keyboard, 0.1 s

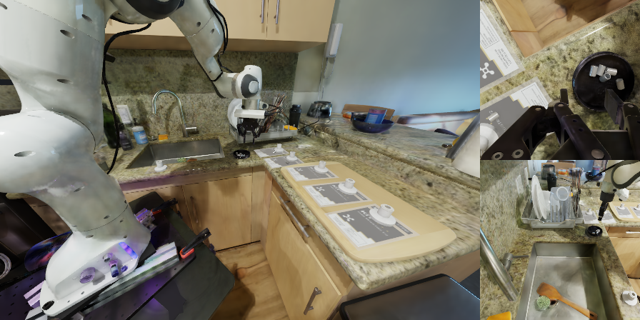R 44 273 741, -5 100 0, -97 -4 25, 44. Camera 534, -1 46 89, 100 2 0

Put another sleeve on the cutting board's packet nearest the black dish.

> a9 f1 w4 q2
